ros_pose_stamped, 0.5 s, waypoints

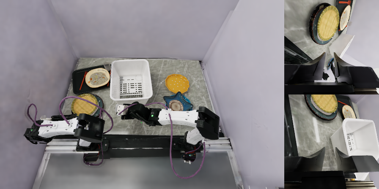R 188 90 148, 43 74 -52, 86 -15 49, 39. L 134 398 164, 78 -8 -62, 62 -5 79, 32. Camera -174 17 959, 51 -3 -86, -1 -100 3
right_pose: {position: {x: 0.1880, y: 0.0902, z: 0.1483}, orientation: {x: -0.590, y: -0.642, z: -0.478, w: 0.106}}
right_gripper: {position: 0.0392}
left_pose: {position: {x: 0.1336, y: 0.3979, z: 0.1641}, orientation: {x: 0.663, y: 0.607, z: 0.292, w: 0.326}}
left_gripper: {position: 0.0318}

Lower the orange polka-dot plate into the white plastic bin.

right_pose: {position: {x: 0.1819, y: 0.0521, z: 0.1242}, orientation: {x: -0.648, y: -0.624, z: -0.424, w: 0.098}}
right_gripper: {position: 0.0397}
left_pose: {position: {x: 0.1336, y: 0.3977, z: 0.1637}, orientation: {x: 0.661, y: 0.612, z: 0.286, w: 0.326}}
left_gripper: {position: 0.0308}
